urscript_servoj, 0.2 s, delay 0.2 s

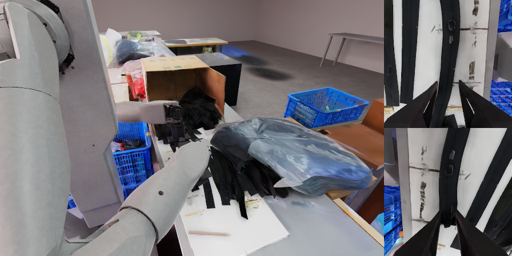R joints -10 -55 45 114 24 -36 69, 366 -199 18, -3 20 -98, 100 9 -1, 30. L joints 1 17 -35 -109 -63 36 91, 373 -11 22, -2 -27 -96, -100 7 0, 43. Camera 174 -689 628, 30 79 -54, 94 -35 0
servoj([-0.1751, -0.9533, 0.7874, 1.9902, 0.4112, -0.6283, 1.1981]) # right
rq_move(170) # right
servoj([0.0246, 0.3022, -0.6122, -1.9063, -1.0975, 0.6312, 1.5900]) # left
rq_move(132) # left

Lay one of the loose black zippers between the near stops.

rq_move(255) # right
servoj([0.0238, 0.3058, -0.6121, -1.8894, -1.1004, 0.6314, 1.5635]) # left
